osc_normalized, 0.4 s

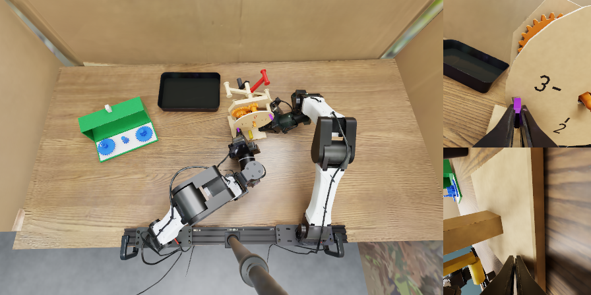R 413 -126 24, -8 82 -57, 1 -57 -82, 0. L 354 -27 128, 98 19 -1, 18 -92 35, 7. Camera 33 34 893, 33 1 -94, -1 -100 -1

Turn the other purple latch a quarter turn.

[0.000, 0.000, 0.000, 0.000, 0.000, 0.000, 1.00, 0.001, -0.002, 0.001, -0.045, -0.010, 0.006, 0.96]
